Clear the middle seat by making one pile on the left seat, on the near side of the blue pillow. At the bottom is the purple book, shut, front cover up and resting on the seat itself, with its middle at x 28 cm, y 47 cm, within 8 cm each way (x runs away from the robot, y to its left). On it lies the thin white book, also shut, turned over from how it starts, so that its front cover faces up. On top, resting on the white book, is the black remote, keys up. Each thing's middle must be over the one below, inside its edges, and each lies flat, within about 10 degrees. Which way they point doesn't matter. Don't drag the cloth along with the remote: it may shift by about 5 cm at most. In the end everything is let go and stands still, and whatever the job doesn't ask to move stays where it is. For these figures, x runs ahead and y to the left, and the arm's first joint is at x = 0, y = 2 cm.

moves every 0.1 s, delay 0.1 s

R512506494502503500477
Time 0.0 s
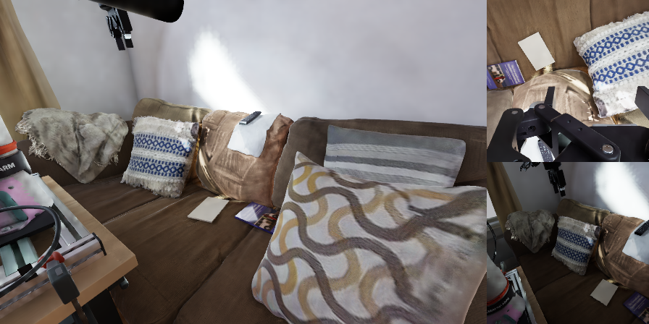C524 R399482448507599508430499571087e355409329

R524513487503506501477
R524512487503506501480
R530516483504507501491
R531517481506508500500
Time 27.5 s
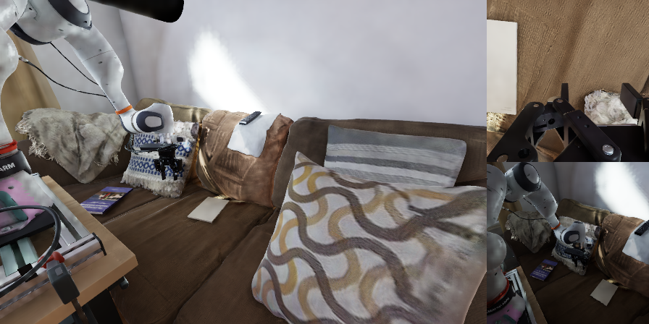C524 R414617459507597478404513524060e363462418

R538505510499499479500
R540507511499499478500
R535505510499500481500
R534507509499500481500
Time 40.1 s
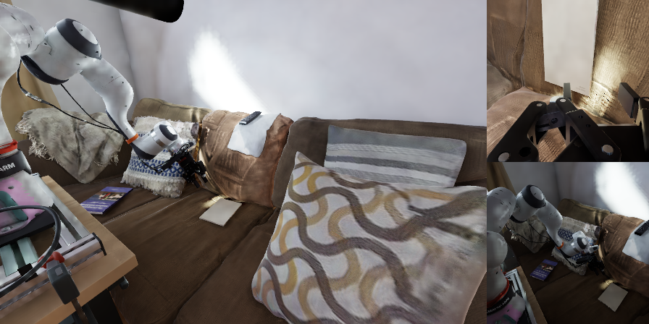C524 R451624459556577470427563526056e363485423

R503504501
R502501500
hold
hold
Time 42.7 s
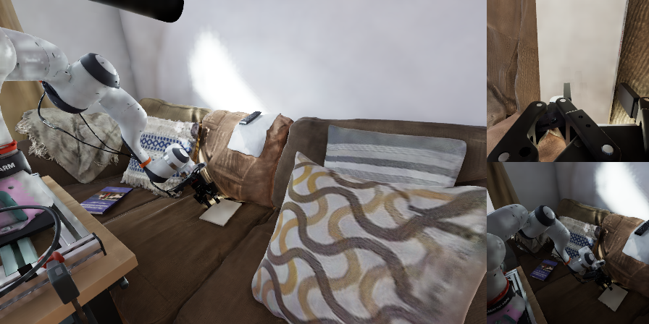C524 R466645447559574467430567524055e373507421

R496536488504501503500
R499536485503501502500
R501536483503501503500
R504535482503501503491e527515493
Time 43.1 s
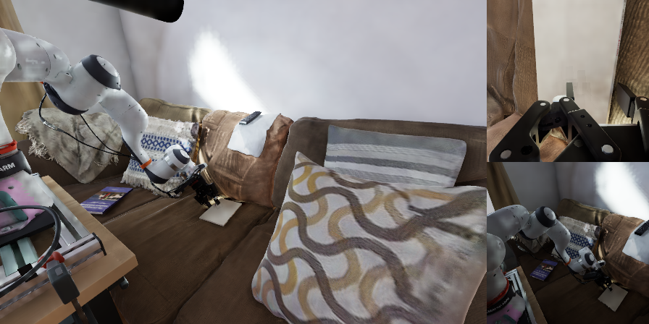C524 R466647447559574467430567524051e374508421

R506535481503501503491e529514493
R506535479503502503488
R505534479504502504500
R503533479503502504493
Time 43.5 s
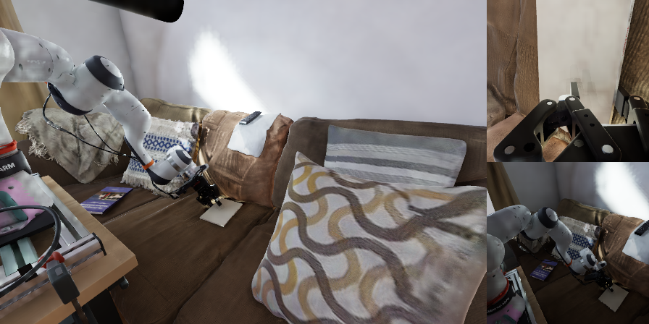C524 R469648446560573468430567523037e377508420

R503532478503502503500
R501531479502502503500e523512493
R501531479502502503500e522512493
R500531479502502503500
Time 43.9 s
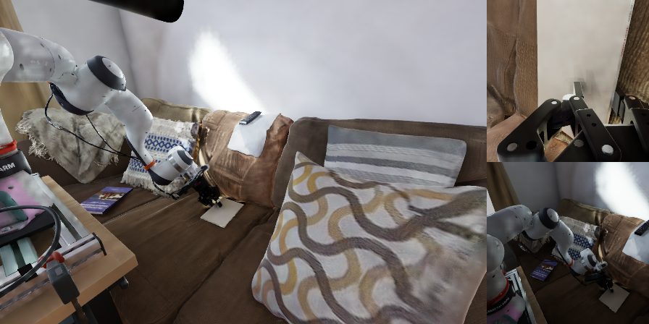C524 R470648447560573469430567523034e379508420

R500530478503503504500
R499530478503503504500
R499530478502503504500
R499530478502503504500
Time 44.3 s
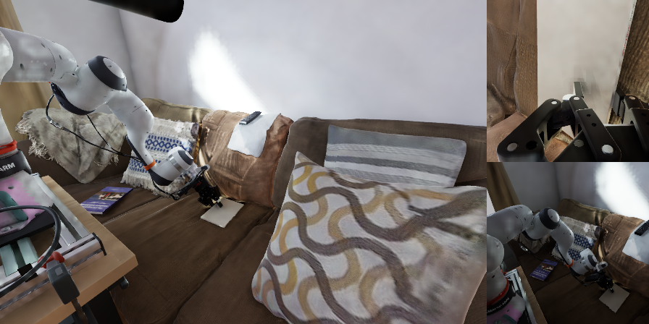C524 R470648447561573469430568523034e379508420

R499530478502503504500
R499530478502503504466
R499530478502503504466
R499529478502503504469
R497529477503503505472e517510495
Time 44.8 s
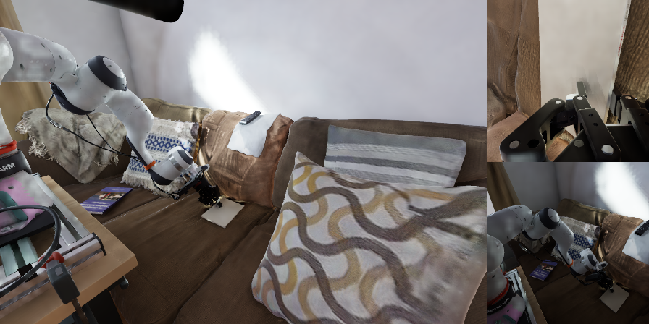C524 R471647447561572468431569523026e379508420

R496532477503503505474e519511495
R496531477503503505474
R495530477503503505475
R495530477503503505490
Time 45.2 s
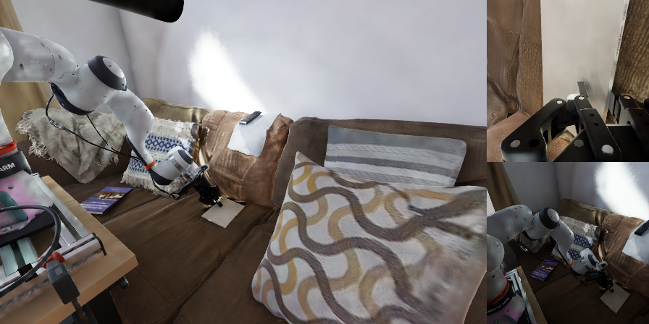C524 R471648447562572469431569523026e379508420

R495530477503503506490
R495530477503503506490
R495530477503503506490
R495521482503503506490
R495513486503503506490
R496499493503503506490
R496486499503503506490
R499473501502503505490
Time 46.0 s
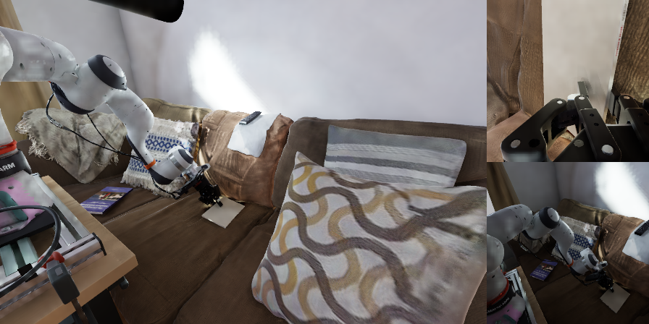C524 R472646447561573469431568524024e380506420

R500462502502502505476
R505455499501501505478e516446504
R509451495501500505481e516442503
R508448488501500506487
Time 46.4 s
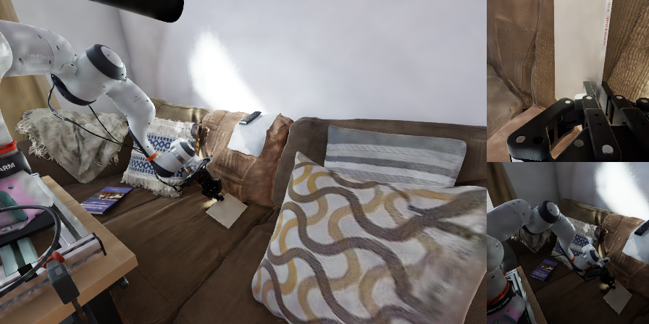C524 R475636449561573469431568525005e381498421

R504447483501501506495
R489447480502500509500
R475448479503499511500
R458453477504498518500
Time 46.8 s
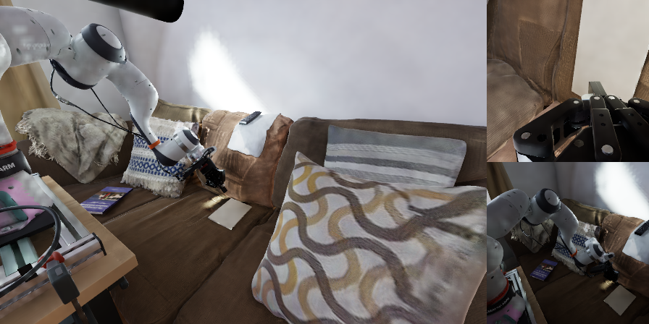C524 R479622446558575468430566526000e384484421

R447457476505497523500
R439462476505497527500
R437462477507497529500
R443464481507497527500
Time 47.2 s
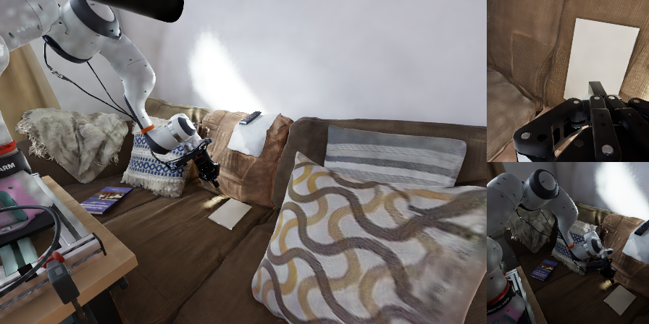C524 R468613440544585470418551526000e388466417

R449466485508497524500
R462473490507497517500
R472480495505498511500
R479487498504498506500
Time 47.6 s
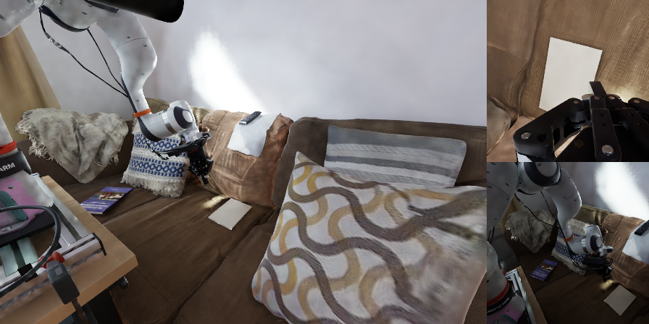C524 R460607436528592473410535527000e395453410

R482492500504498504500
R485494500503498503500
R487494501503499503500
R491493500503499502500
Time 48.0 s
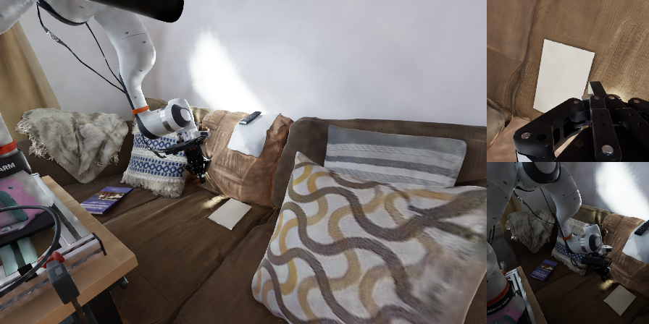C524 R456607436526593475409533526000e396450408

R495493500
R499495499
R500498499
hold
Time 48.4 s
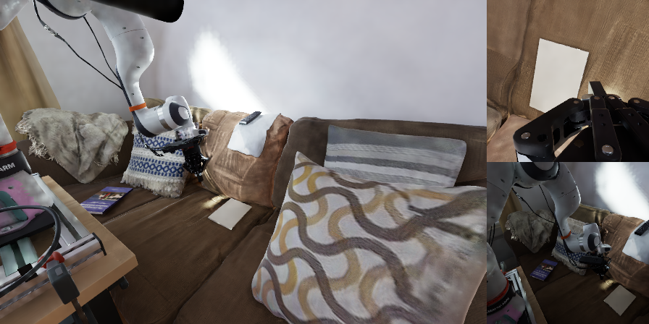C524 R455604436525594477409531527000e396447406

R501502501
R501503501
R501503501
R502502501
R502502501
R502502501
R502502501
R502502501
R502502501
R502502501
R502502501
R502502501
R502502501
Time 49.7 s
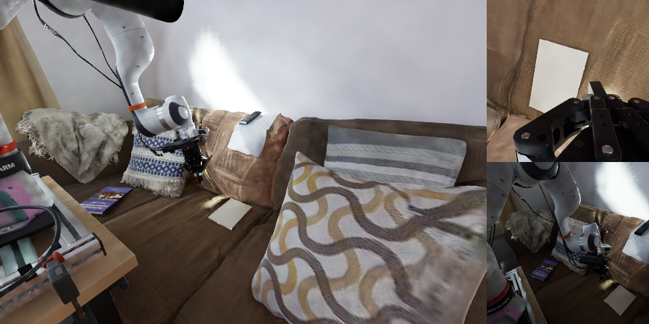C524 R455605436525594477409531526000e397447406

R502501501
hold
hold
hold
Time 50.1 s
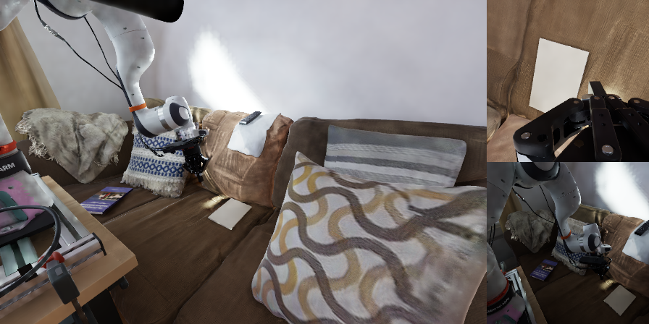C524 R455605436525594477409531526000e397448407

hold
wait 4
R504510509499502495540
R509521519498504491540
R508522519498503491540
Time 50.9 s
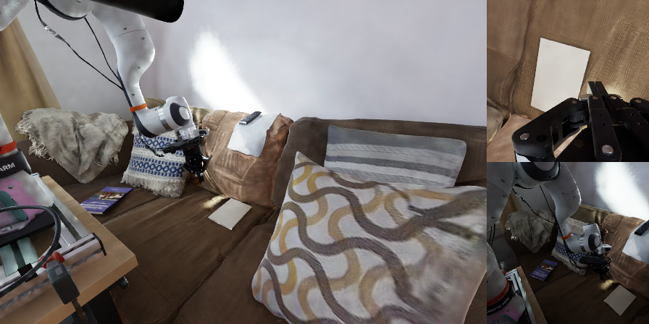C524 R456606437527593477410533529012e395450408

R511530522497504489540
R515535522497505487534
R520537522497506486525
R524542520497507484515
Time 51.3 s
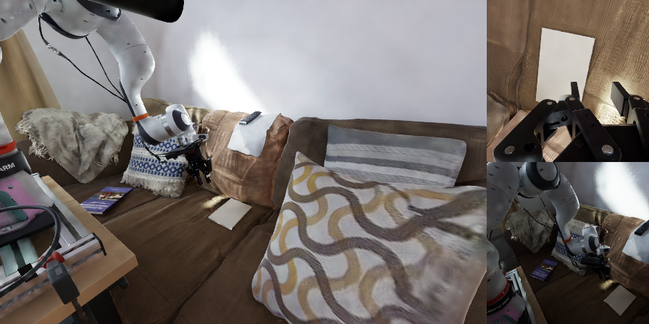C524 R459614444536589474416543532050e391461415

R526545517497507484506
R526545514497507484500
R527547508497506487500
R528547504498505489500
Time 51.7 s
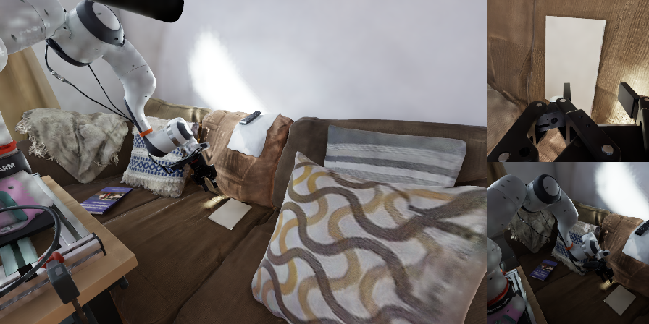C524 R465625447547583470425556535056e387477420

R527544500498504492500
R525543497499503495500
R522542495499503497500
R516540493
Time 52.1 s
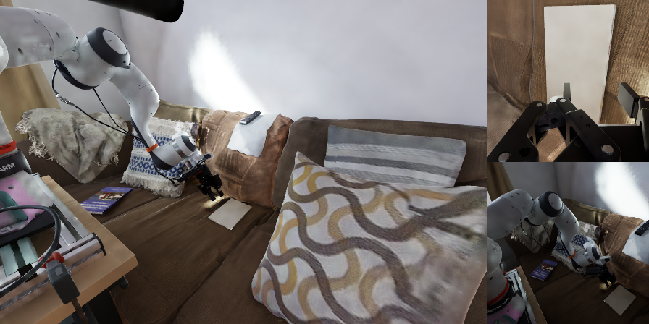C524 R472637446553579468430562536056e387492421

R511538491
R507537489
R503536488
R501528491
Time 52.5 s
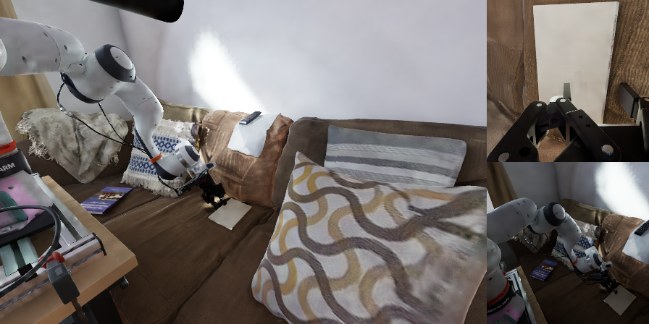C524 R475646443554578467431563535056e389501420

R501529487501502501495e513521492
R500532484500503502495e515522491
R500535482500502502495
R502534479500502503500
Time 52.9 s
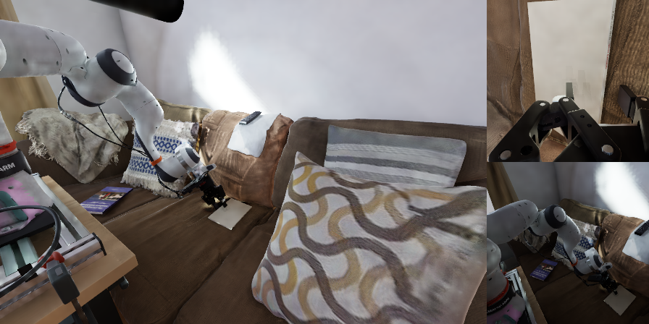C524 R475648444555577468431563536051e390503419

R504533477500502503500
R505533475500503503493
R507533474500503503493
R508533472499502503491
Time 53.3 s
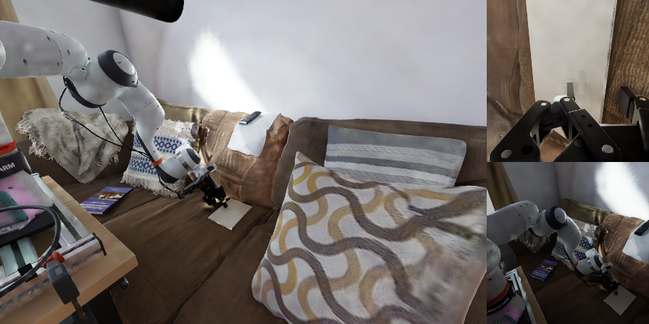C524 R476648444555578468432563537044e391504419

R510532470499502503500e525520487
R511532469499502503495e526519487
R512531467499503503500
R509531465499503504500e526520487
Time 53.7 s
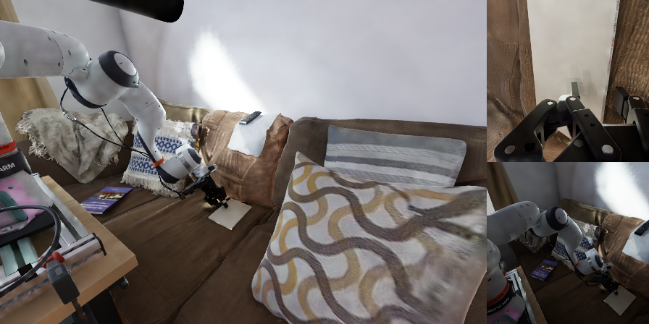C524 R477648445556577469432564536038e392504418

R508532465499504504500e526520487
R507529466498503503500
R505528467498504503500
R503528467498504503500
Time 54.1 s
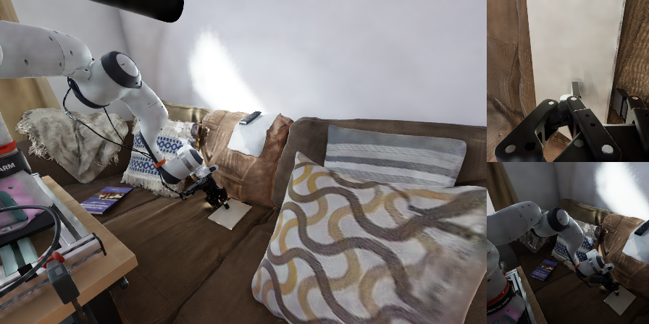C524 R478649444555578470431563536038e394505418

R503528467497504503500
R502528467497503504500
R502528467497503504500
R504527466496503502500
R506526465496503501500
R509525464495504499500
R511525463494504497500
R512522464492503494500
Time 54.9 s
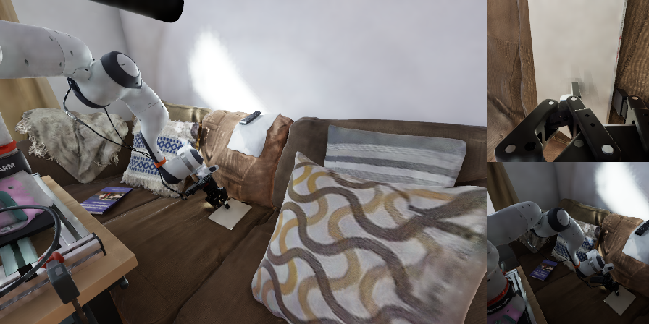C524 R479649444556577469432564537038e394505418

R513520465490502491500
R510516470489502488500e497530493
R504513476489501486500e493531493
R502507482490502488500
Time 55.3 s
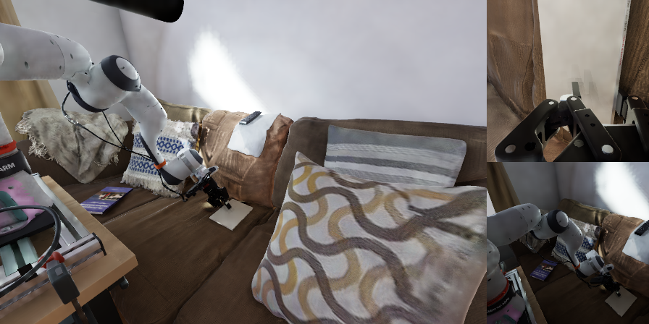C524 R481647442564568463440573532038e392508417

R500502488493502492500
R500497492495502496493
R501492496497502498493
R502488496498501499489
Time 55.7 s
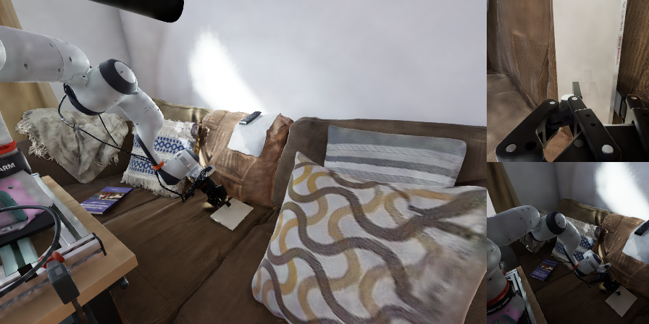C524 R481645442569561460446579528031e390510418

R503484495498501500495e507482502
R502485494e507483502
R500488492498503501500
R496491491499504502500
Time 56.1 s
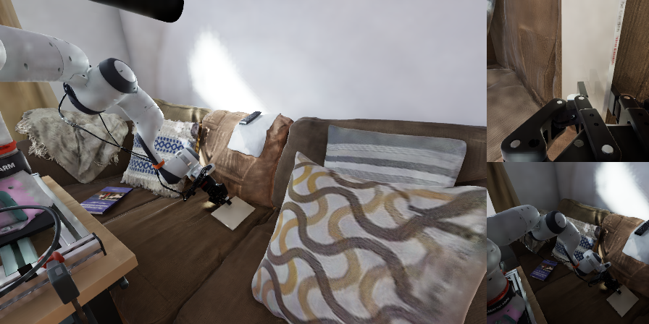C524 R484642443571559461447581526026e390509418

R494494491499504503500
R494495491499504503500
R493495491499504503500
R495494492499503502500
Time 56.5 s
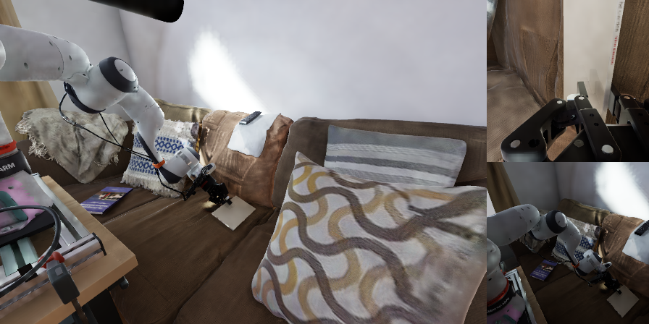C524 R483642442570559460447581527026e390508418

R497495495
R498497497
R499499498
hold
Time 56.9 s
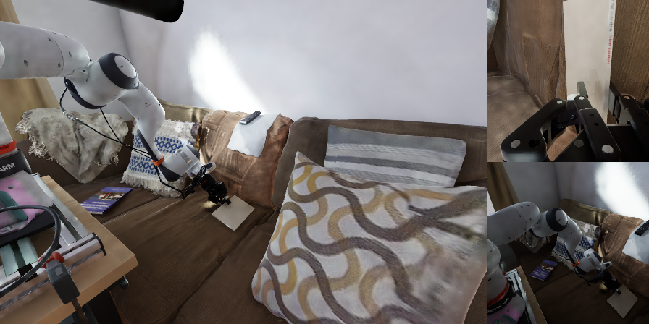C524 R482640441568560458447580528026e391505418

hold
hold
hold
R501501501
R501501501
R501501501
R501501501
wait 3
R501501501
hold
R501501501
R501501501
R503494501500499500491
R505487501500499500491
